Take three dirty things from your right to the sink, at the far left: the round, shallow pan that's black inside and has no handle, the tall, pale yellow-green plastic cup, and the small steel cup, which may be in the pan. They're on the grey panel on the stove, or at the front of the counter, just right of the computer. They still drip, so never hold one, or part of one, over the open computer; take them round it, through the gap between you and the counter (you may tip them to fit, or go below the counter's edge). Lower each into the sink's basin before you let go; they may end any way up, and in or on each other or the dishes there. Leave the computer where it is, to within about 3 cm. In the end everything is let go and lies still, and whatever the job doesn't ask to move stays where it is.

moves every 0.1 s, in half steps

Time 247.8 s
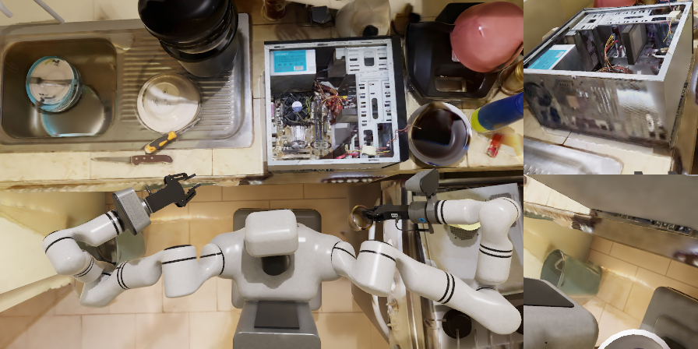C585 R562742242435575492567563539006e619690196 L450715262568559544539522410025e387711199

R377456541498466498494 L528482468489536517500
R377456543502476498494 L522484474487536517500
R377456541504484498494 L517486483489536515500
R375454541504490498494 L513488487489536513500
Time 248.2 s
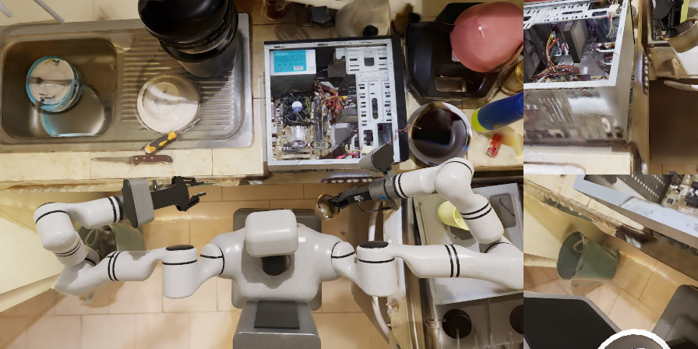C585 R536733250436575482562564545006e620679222 L454713257570568520512516402025e383697211

R372452535506492500494 L511490489489536511500
R370452533510490501494 L509490491489536511500
R367452525514482503494 L508492493489536511500
R363452524516478505494 L506492498491536509500
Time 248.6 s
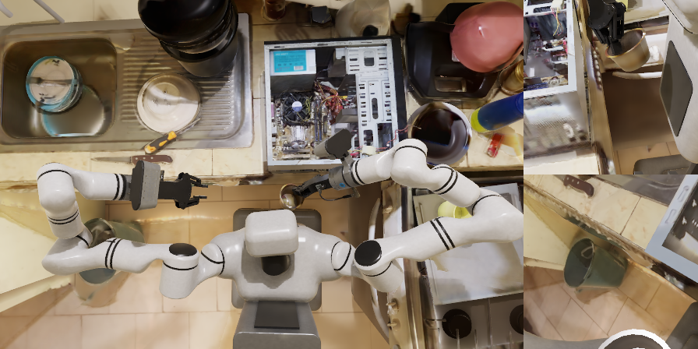C585 R511725257437576482560561551006e609672247 L456712255567574495486506401025e384686225

R359460518518470505494 L504492498492532507500e520454555
R357470516520464505494 L504492500492528507500e521458547
R367488513520462505494 L502494500494520506500
R377502513520462505494 L502494500496518504500
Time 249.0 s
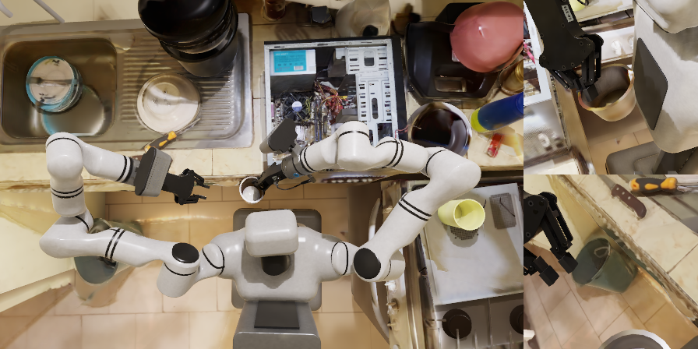C585 R484721262439577479544554572006e586671268 L456712255561576479469499405025e387680234

R405512511516468503494 L500498500498512500500
R424516507512474501494 Le504480498
R460512503506486500494 Le499480488
R486504497
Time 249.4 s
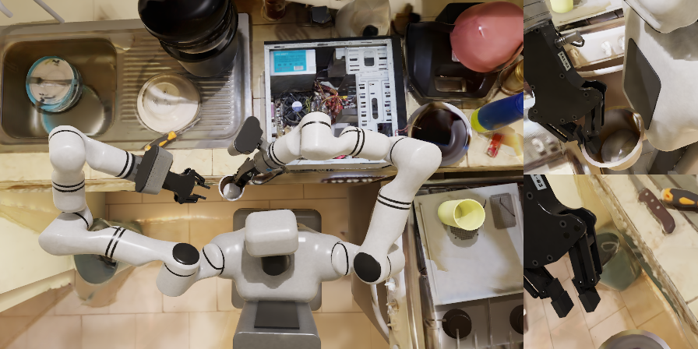C585 R472723263442578476532549581006e571673274 L456712255561576476465499406025e388678235

hold
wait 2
L532496494498498500500
L563492488498498498500
L571510479
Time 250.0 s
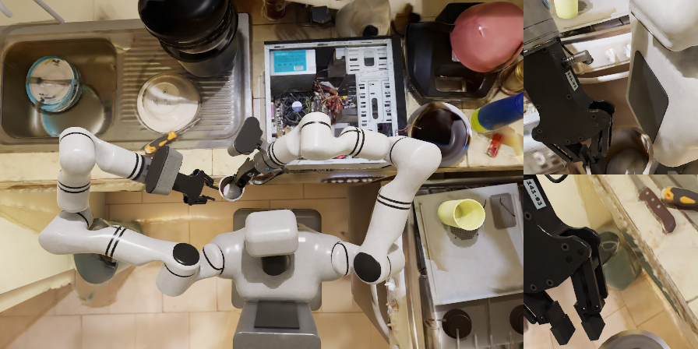C585 R472723263442578476532548581006e571673274 L464711253562575477467498406025e389677236

L563530478500502498500
L541536479
L523534486
L509522491500500500475
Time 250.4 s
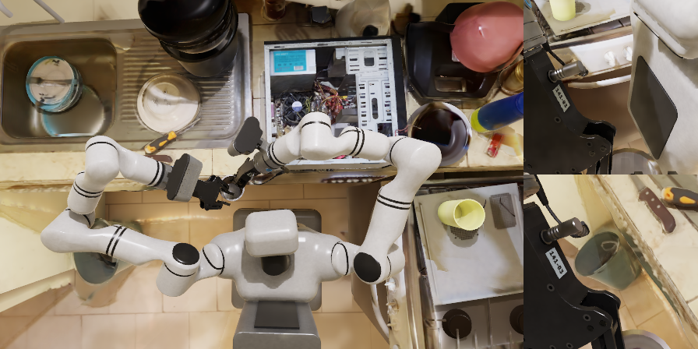C585 R472723263442578476532548581006e571673274 L472717250562575476466498406019e388680236

L504510496500500500475
L502502498500500500486
L500502498500502500492
L500502498500502500492
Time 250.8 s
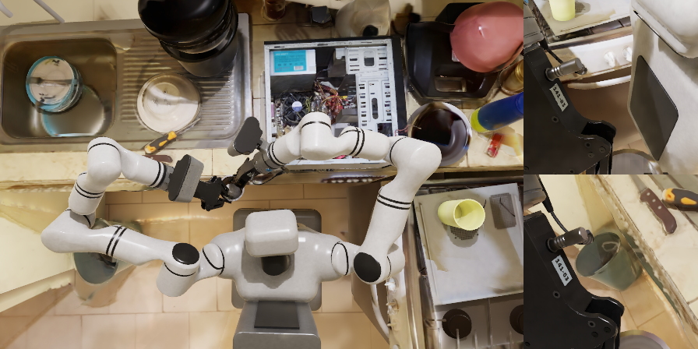C585 R472723263442578476532549582006e571673274 L472718250563574476466498406009e388680236

L500502498500500500492
hold
hold
hold
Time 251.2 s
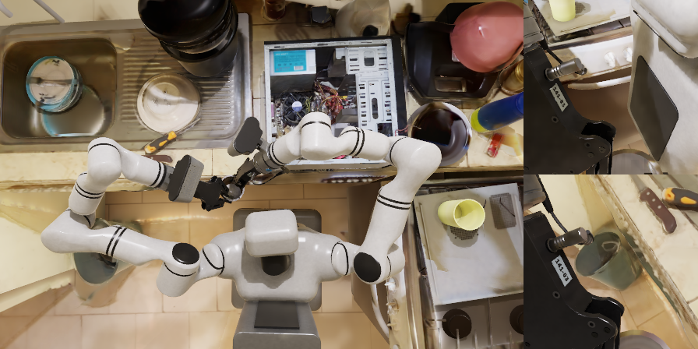C585 R472723263442578476532549581006e571673274 L472718250563574476467498406009e388680236

hold
R500500500500500500514
R500500500500500500512
R502502500500500500509 L500500500500500500493
L502498502500500498494
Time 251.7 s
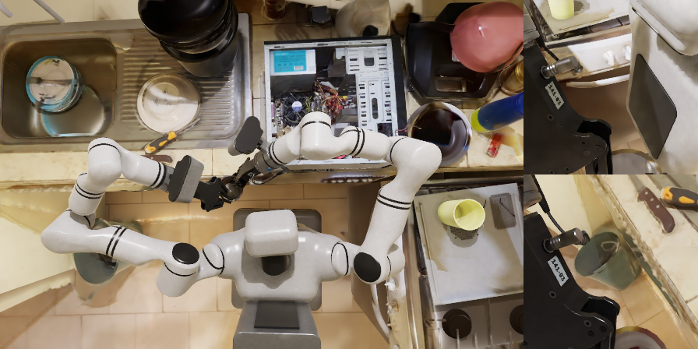C585 R472723263442578476532549581017e571673274 L472718250562575476466498406007e388680235

L502498502500500498494
hold
R514468505 L481516513500492504494
R533438514 L460534525498484506494
R577440509 L423546551497468514494
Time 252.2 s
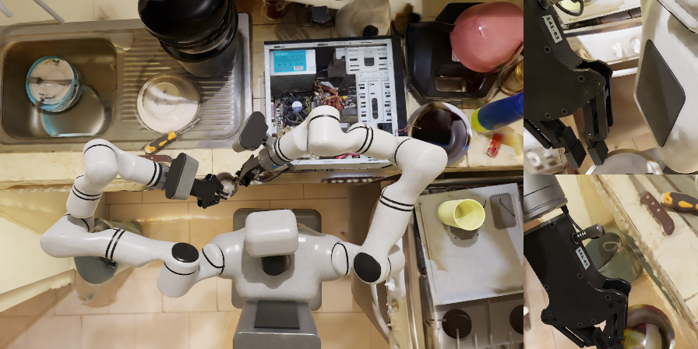C585 R477716264442578476531549581017e575671272 L467722254562576481474497404007e387681232

R614460496 L405542573495454518494
R637492484500502498510 L396538585497448518494
R639510480498504498510 L394536584497448516494
R641524476498506498507 L391538580499446514494
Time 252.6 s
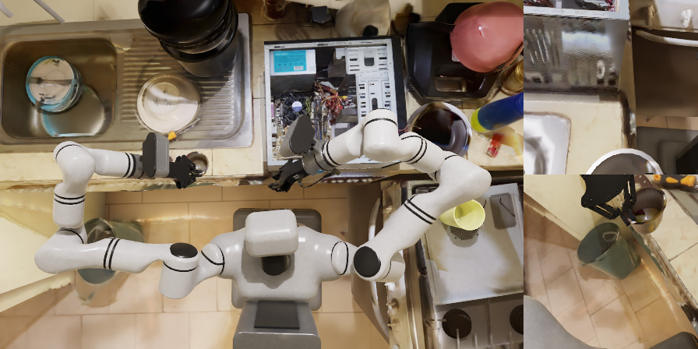C585 R503714260442577476531549582026e596672262 L446730270556583501509494401007e384680224

R639528476498508498500 L389540578501446514494
R639534476496510496500 L385544574501446512494e494516474
R639536476494512496500 L383544572501444510494e495520480
R639538476494514496500 L384548568501446510494
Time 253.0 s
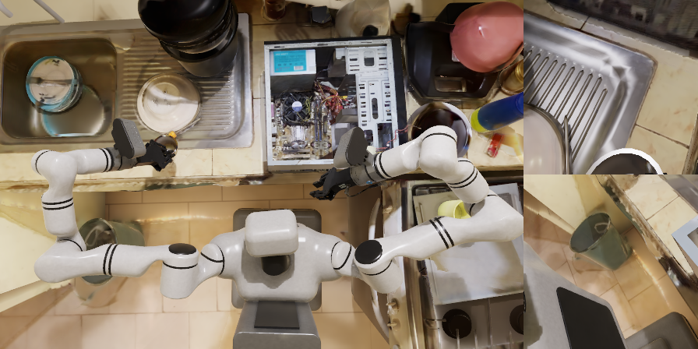C585 R530719256441578478534549580027e614678241 L423739286544587521547498412007e383682219

R637540478492518497500 L384548566501446510494
R637544480492522497500 L382546564499446510494
R637544482494526496500 L382546564499446510494
R635542481496532496500 L384542566503448510494
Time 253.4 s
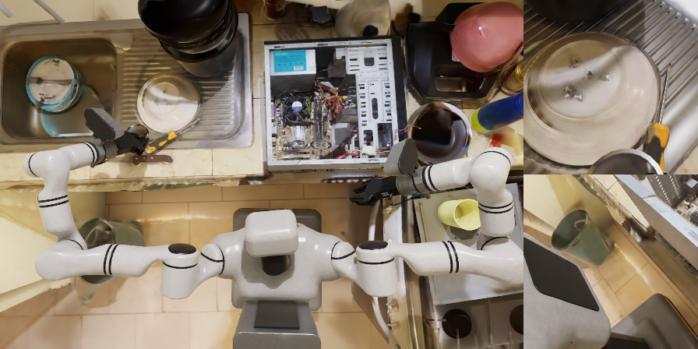C585 R558727252441579485546549574027e622684219 L398748299526590534577502436007e383684219

R633542481496534496500 L384540566503448512494
R635540477500538494500 L384538562503448514494
R633536475502542494500e487504399 L388532564507450514494e502528532
R632532469503546492500e477490395 L388532564509450513494e504534534
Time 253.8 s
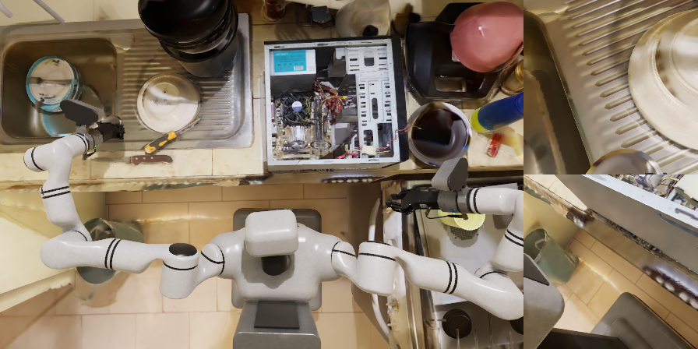C585 R585735249443582502565545561027e621688200 L373756311502591542595512470007e384688224

R636530465505552488500 L390538562509452513494
R634526461509552485500 L394546561509454515494
R631526457511552487500 L394552563511454515494
R631524455515550485500e461492427 L414578558509462511494
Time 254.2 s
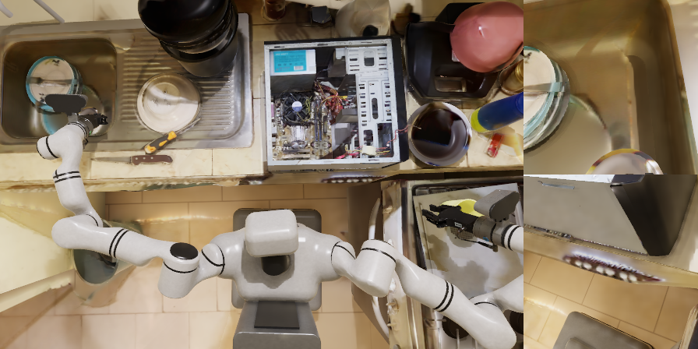C585 R612740242456586527587532538027e615689184 L350766322477586545597524505007e387695234

R633522455515550483500e459490435 L431600553507470510494
R635518451515552481500 L464612535504484504494
R633518451517550481500 L488610523502494500494
R623518451517544483500 L499590510
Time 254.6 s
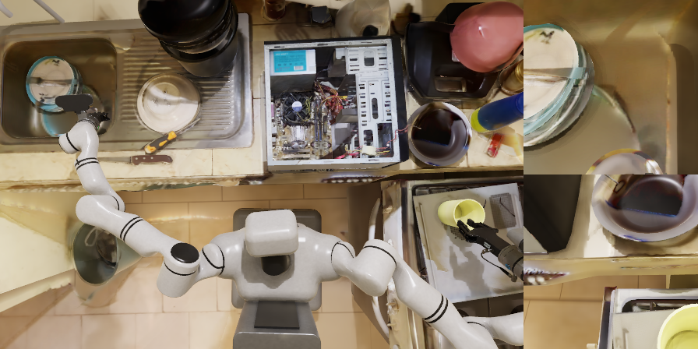C585 R639744233481586548598516510027e609689174 L341786328469584544595527515007e394706245

R613516454517538483500 L507572508
R590512464515530485500 L507544510
R572510471511524487500 L504530504
R539504483505512492500 L504512504e506510506
